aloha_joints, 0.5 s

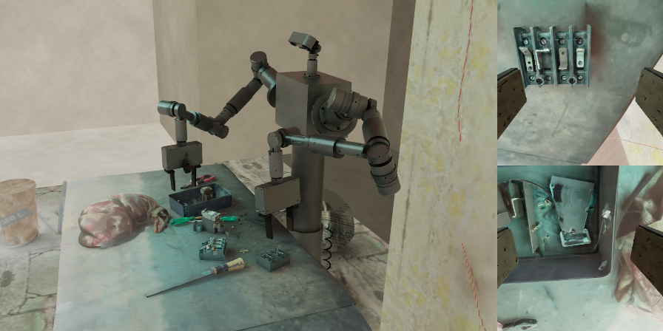R joints 160 -111 -88 -60 13 117 -65, 475 -26 114, 0 1 -100, 97 22 0, 78. L joints 65 38 -51 -132 -66 90 0, 270 440 107, -3 11 -99, -95 -31 0, 78. Camera 849 1741 846, -32 -88 -34, -94 34 0
[1.136, 0.663, -0.886, -2.310, -1.160, 1.572, 0.001, 0.99, 2.792, -1.943, -1.531, -1.042, 0.229, 2.042, -1.131, 1.00]

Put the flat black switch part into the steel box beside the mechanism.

done
